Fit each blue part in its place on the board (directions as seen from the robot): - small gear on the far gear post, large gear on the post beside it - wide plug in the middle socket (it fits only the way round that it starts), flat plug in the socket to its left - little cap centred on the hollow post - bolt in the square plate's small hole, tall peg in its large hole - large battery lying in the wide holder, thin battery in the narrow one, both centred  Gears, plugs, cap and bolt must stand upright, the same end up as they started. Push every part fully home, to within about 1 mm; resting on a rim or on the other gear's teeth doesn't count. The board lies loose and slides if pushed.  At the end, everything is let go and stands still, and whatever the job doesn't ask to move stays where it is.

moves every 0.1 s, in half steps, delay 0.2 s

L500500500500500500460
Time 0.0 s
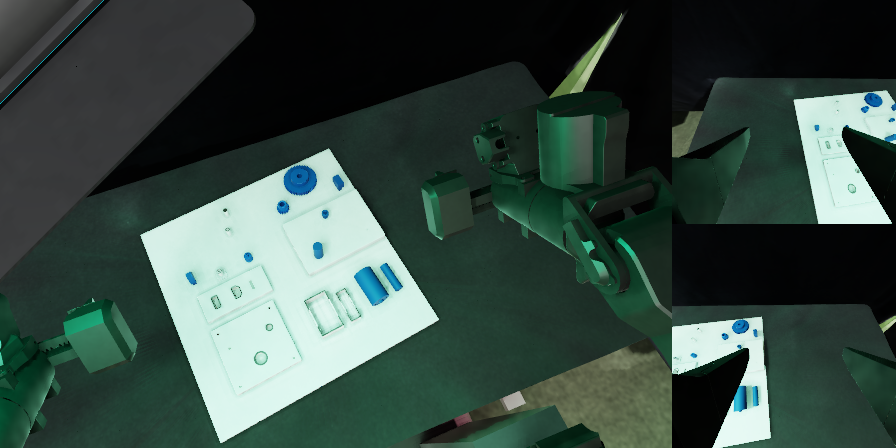C565 R539617326475564573594499533086 L421618280473566570593499536087

L500500500500500500460
L500500500500500500460
L500500500500500500478
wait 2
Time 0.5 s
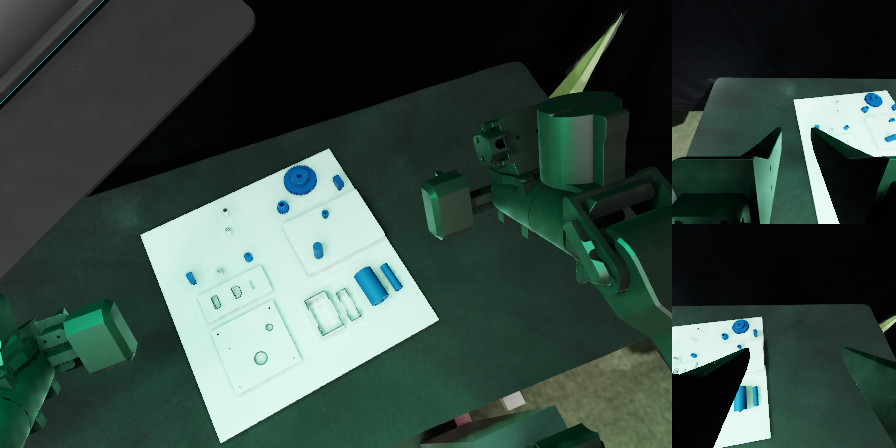C565 R539617326475564573594499533086 L421618280473566570593499536028

hold
hold
hold
hold
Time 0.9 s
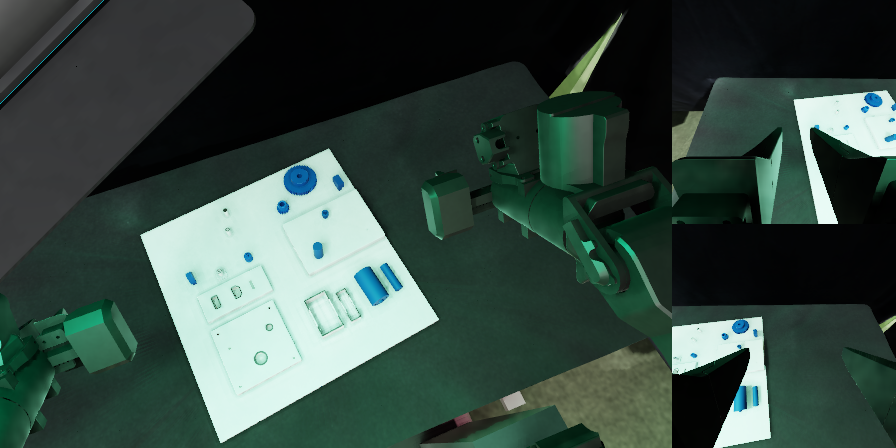C565 R539617326475564573594499533086 L421618280473566570593499536026

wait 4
L499506506498500499500
L502520520493498495500
L506540542487498490500
L511562561482496486500
L519584573477494483500
L525600578473494482500
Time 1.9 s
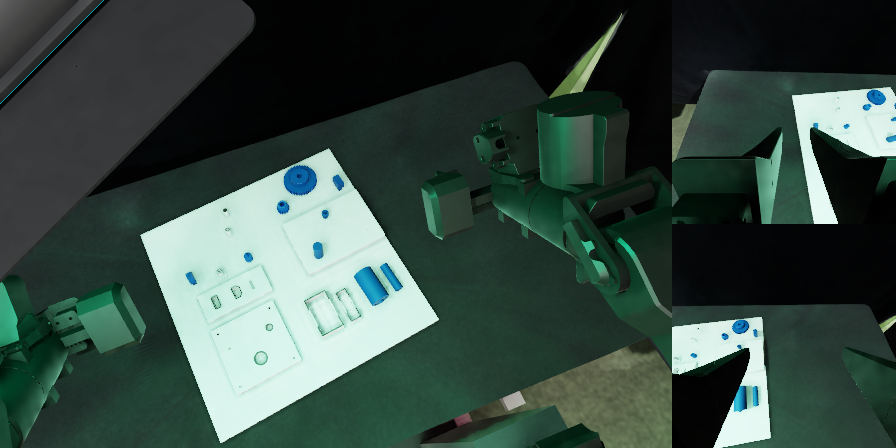C565 R539617326475564573594499533086 L422624286476571566593497538026

L532614577471494486500
L537624570471492487500
L544626560470492489500
L542618549473492493500
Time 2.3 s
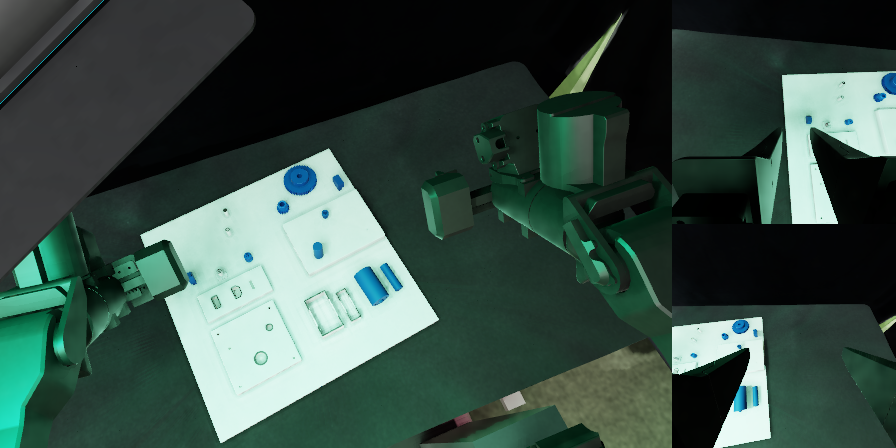C565 R539617326475564573594499533086 L427646301482585549590495543026

L537604536477494497500
L529580523484494497500
L519550512490496498500
L507518505
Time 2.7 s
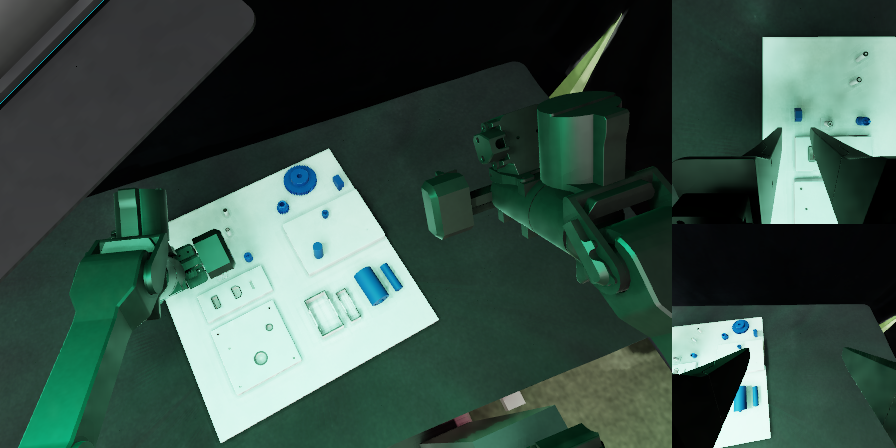C565 R539617326475564573594499533086 L436669309483593532588499548026

hold
hold
hold
hold
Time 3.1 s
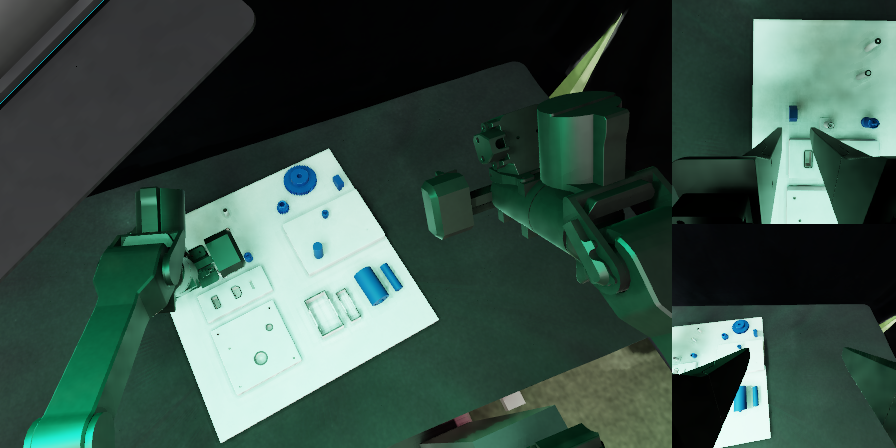C565 R539617326475564573594499533086 L437673310483594529587500549026

L497506507
L495514511
L496516509500502500500
L495516507
L495516507
L497520507500502500500
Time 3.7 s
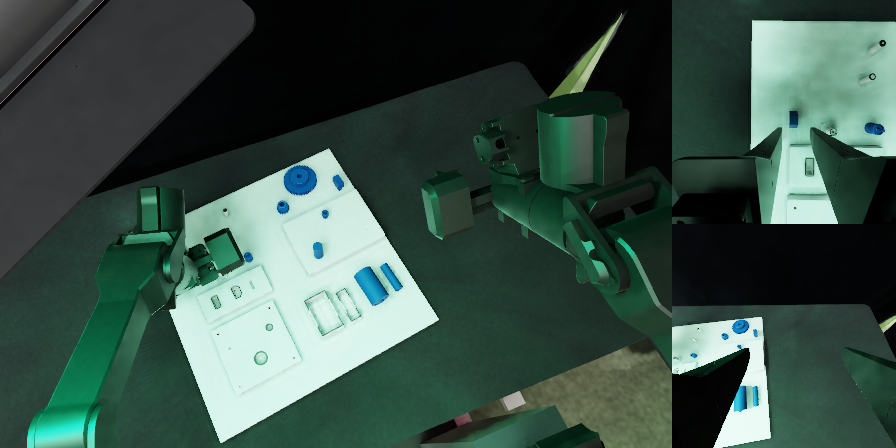C565 R539617326475564573594499533086 L436675311483594529587500549026

L498512504
L499512502501500498495
L498514504500500500495
L498514504
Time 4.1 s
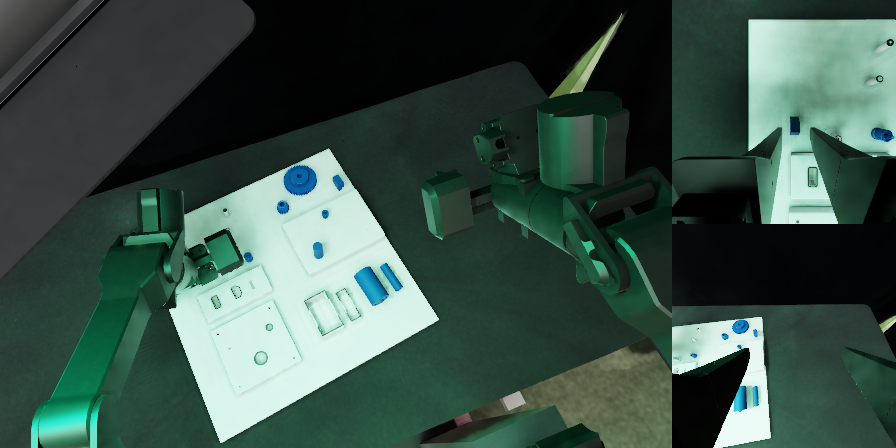C565 R539617326475564573594499533086 L435678312484594530588500548025

L501514503
L499512502
L499512502
L499510502
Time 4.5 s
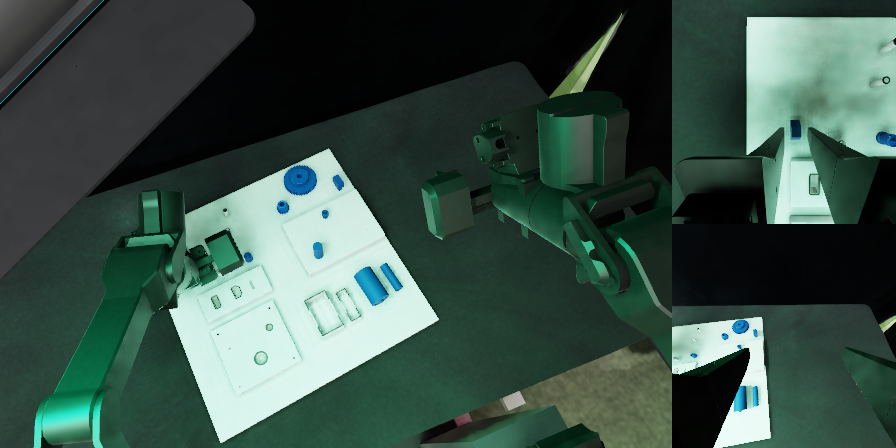C565 R539617326475564573594499533086 L435680313484594530588500548022

L500506500
L500504500
L500504500500500500479
L500504500500500500479
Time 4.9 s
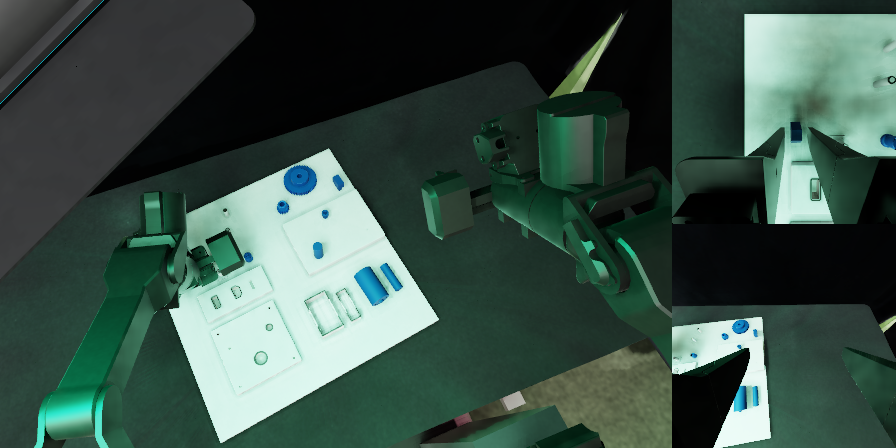C565 R539617326475564573594499533086 L435681314484594530588500548021

L503502499500500500492
L502506496498500499494
L501496498498500499494
L501488498500500500494
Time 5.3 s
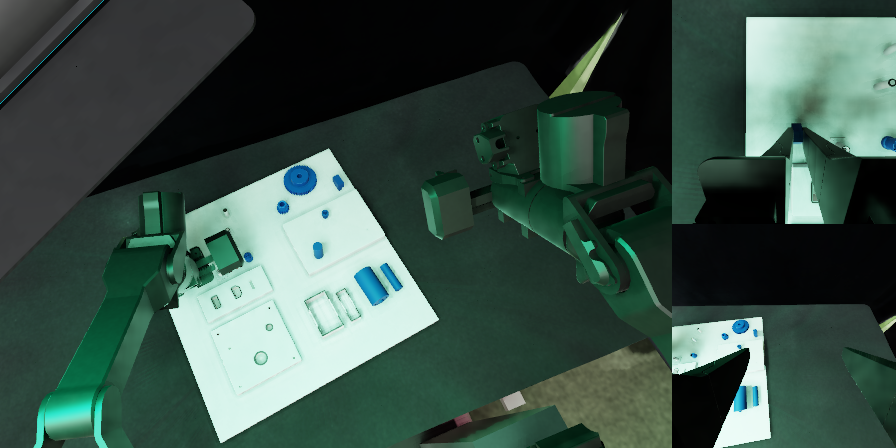C565 R539617326475564573594499533086 L435681314483594530588500548007

L500482500
L501478503
L500482504
L499492502
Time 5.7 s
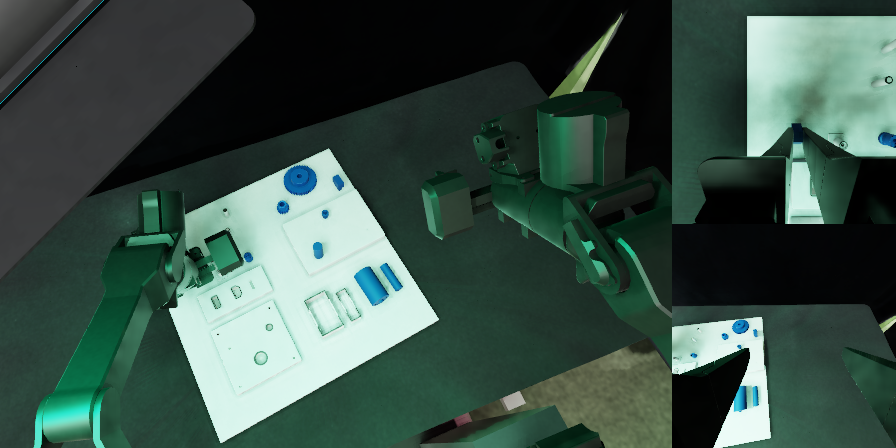C565 R539617326475564573594499533086 L435680313484594529588500548007

L499496502
L499496502
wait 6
L516498489
L547496461
L573496438
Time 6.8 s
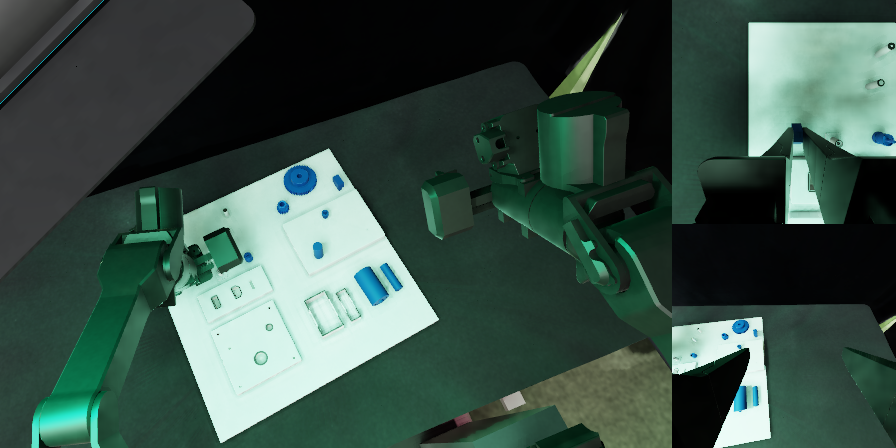C565 R539617326475564573594499533086 L435678313484594530588500548007

L559498443498502499494
L527502472
L502500494
hold
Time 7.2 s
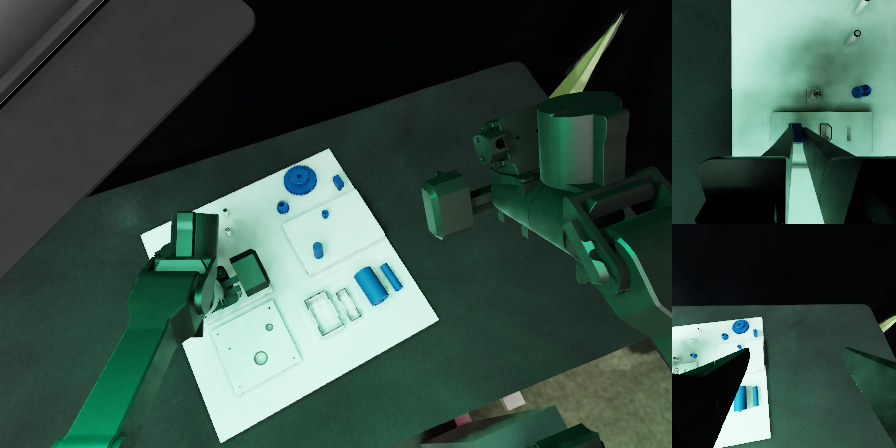C565 R539617326475564573594499533086 L446677304484594530588500547007

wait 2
L501504498
L501508498501498498494
L501508498
L500508500
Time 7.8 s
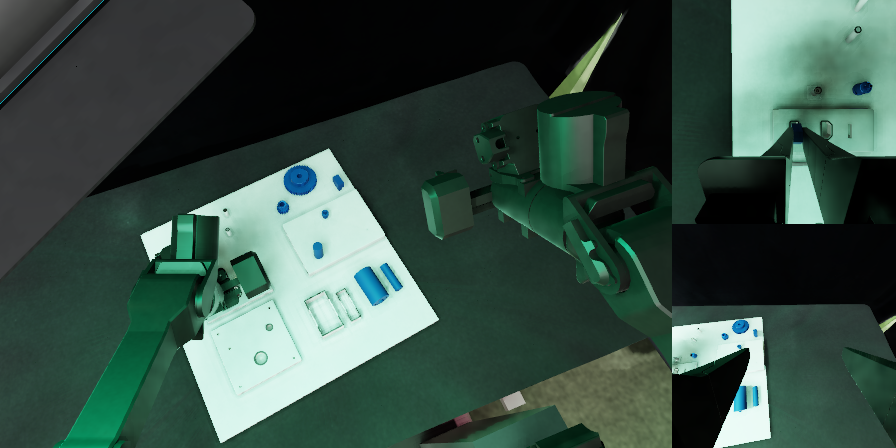C565 R539617326475564573594499533086 L446677303484594530588500547007

L500508500
L500510500
L502512501
L500510500
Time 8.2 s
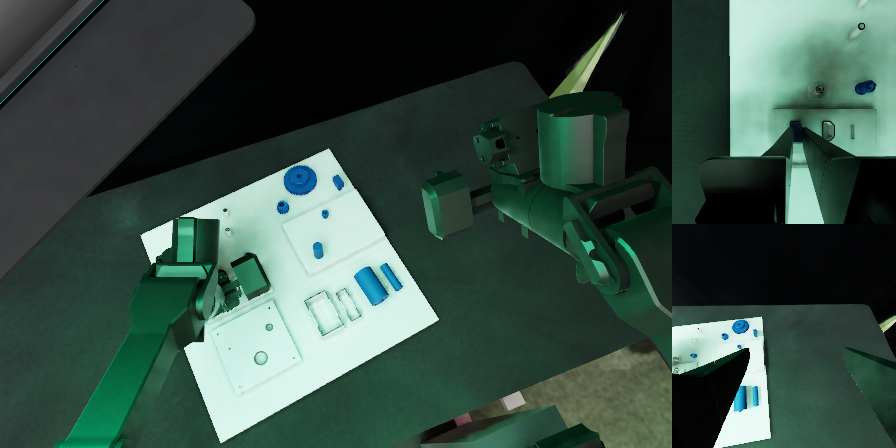C565 R539617326475564573594499533086 L446679303484594530588499548007

L501506498
hold
hold
hold
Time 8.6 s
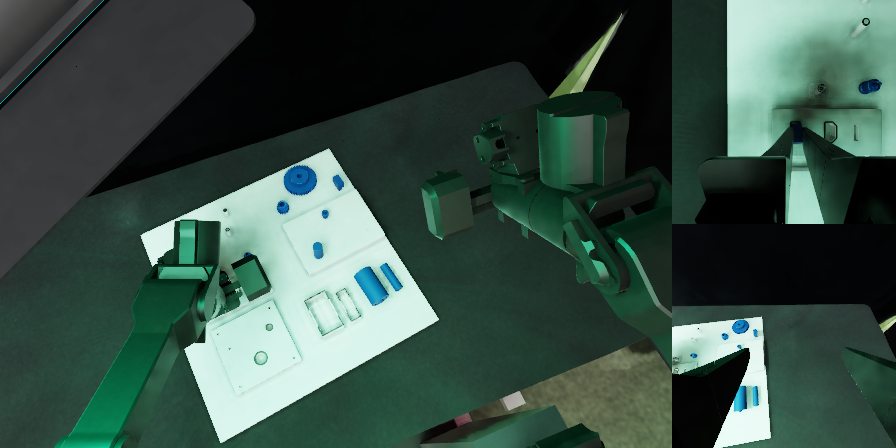C565 R539617326475564573594499533086 L446680303484594530588499548007

hold
L500504500
L500508500
L500508500
L500508500
L500508500
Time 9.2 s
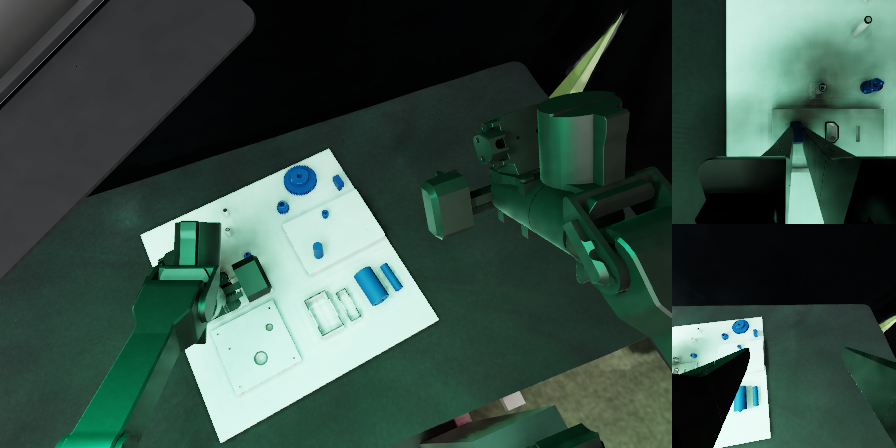C565 R539617326475564573594499533086 L446681303484594530588499548007

L500508500
L501506498
L501506498
L501506498
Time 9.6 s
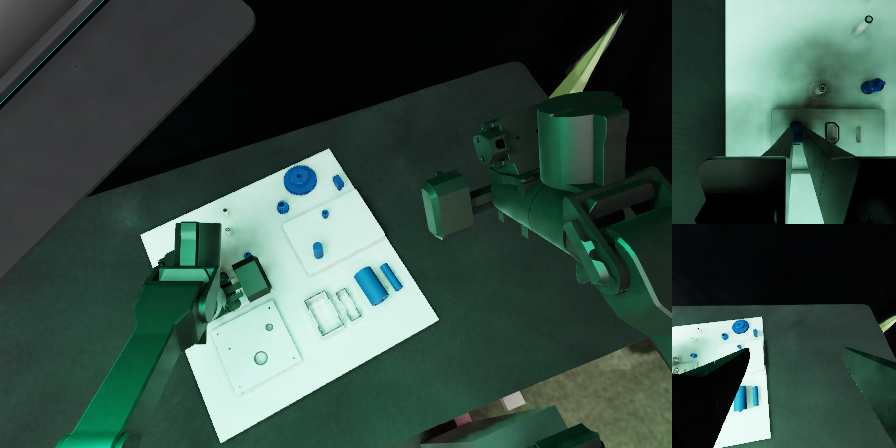C565 R539617326475564573594499533086 L446681303484594531588499548007

L501506498
L499506497
L498506499
L501506498
L501506498
L501506498
L499506497
L501506498
L501506498
L501506498
L498506499
L498506499498498499494
L501508498498494499494
L501508498500500500494
L501508498499510502494
L499510497497506501494
L501510498498498499494
L501510498
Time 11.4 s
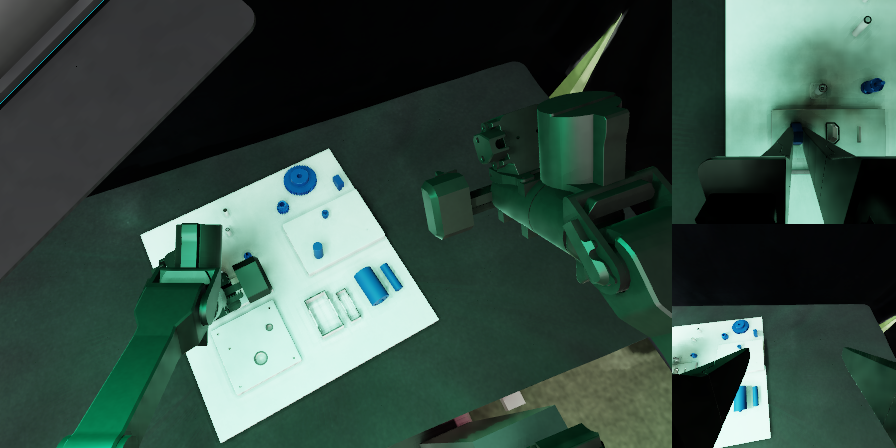C565 R539617326475564573594499533086 L446681303484593532589500546007

L501508498
L499508497
L501508498
L501508498
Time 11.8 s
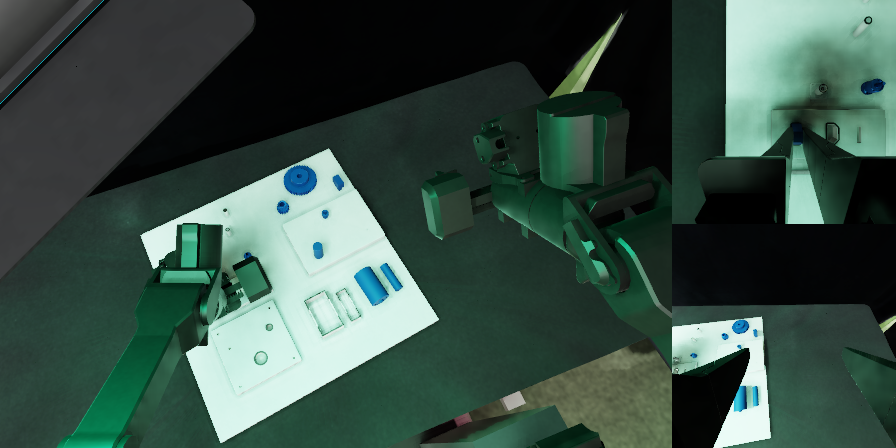C565 R539617326475564573594499533086 L446681303483593532588499548007

L499508497
L501508498
L501510498
L501508498
L499508497
L501508498
L501508498
L501508498
L501504498498500499514
L499498497
L501500498498500499512
L500498500500500500495
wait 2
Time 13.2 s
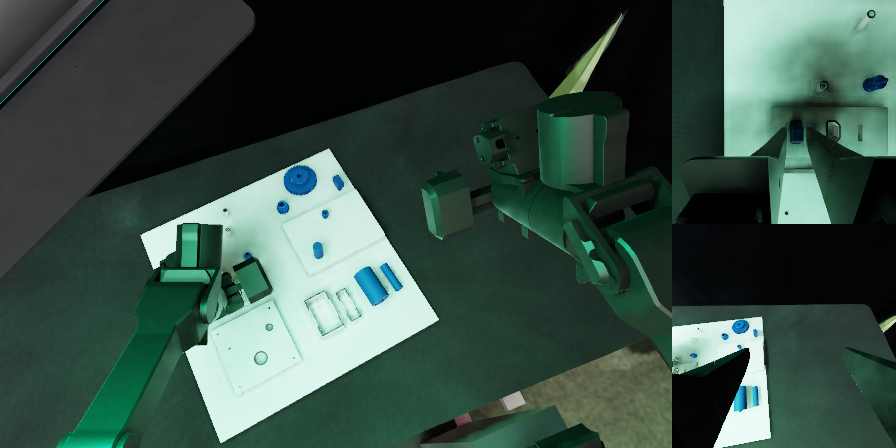C565 R539617326475564573594499533086 L446682303484594530588499548018

hold
L500492500
L500486500
L499478502
L499480502
L500476500500500500513
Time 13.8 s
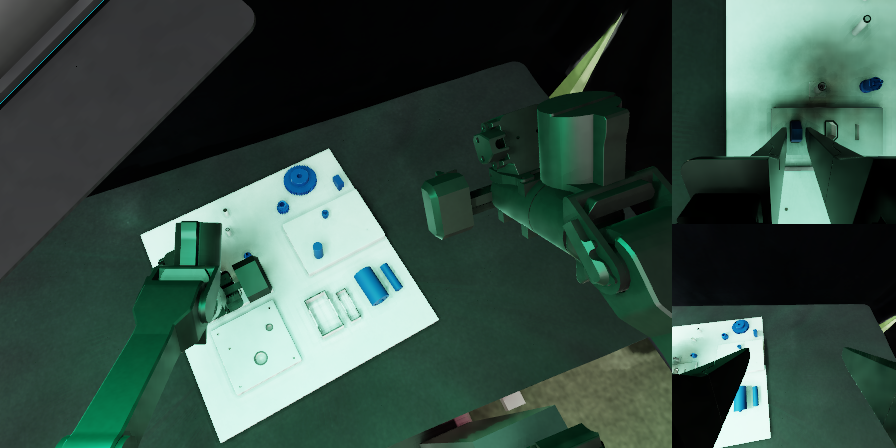C565 R539617326475564573594499533086 L446680303484594530588499548018

L500476500500500500513
L500484500500500500505
L502496501
L499500502
